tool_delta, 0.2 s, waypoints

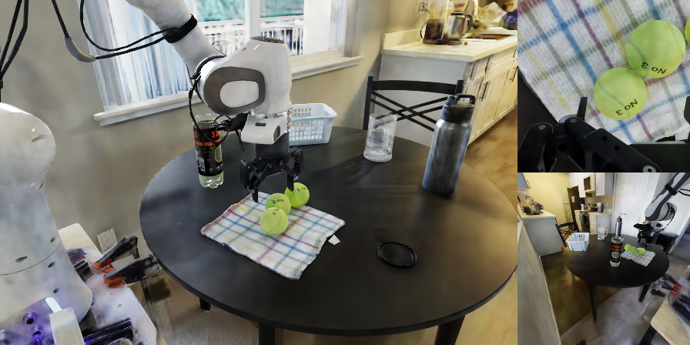R 24 403 659, 3 100 2, 91 -4 42, 89. Camera 505, -1 46 89, 100 3 0

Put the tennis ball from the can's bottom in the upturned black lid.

R492492504504498498500
